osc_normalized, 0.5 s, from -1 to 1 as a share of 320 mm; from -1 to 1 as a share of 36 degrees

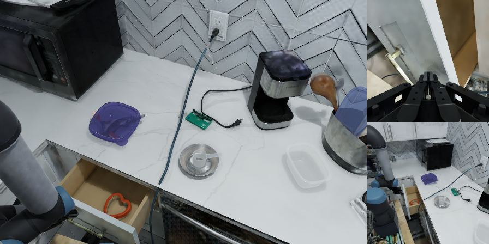R 140 299 -68, 61 -35 -71, 62 -35 70, 1. Camera -82 -212 838, 61 29 -74, 42 -91 0

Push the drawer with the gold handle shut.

[0.088, -0.003, -0.007, -0.030, -0.072, 0.069, 1.00]
